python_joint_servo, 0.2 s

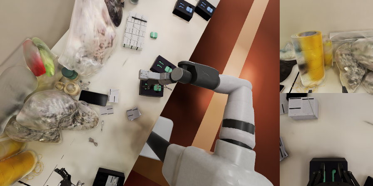R joints -50 53 40 -128 58 67 5, 297 -376 116, 40 10 -91, 22 -98 -1, 30. L joints 0 12 4 -101 -10 25 -3, 569 223 155, 95 -13 -29, -14 -99 -4, 70. Camera 409 -186 782, -15 -18 -97, -93 -31 20
right.servo_j([-0.871, 0.922, 0.705, -2.229, 1.009, 1.169, 0.089])
right.gripper.move(0.030)
left.servo_j([-0.002, 0.217, 0.077, -1.758, -0.169, 0.441, -0.056])
left.gripper.move(0.070)

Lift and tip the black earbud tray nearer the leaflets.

right.servo_j([-1.026, 0.965, 0.827, -2.207, 0.985, 1.162, 0.183])
right.gripper.move(0.029)
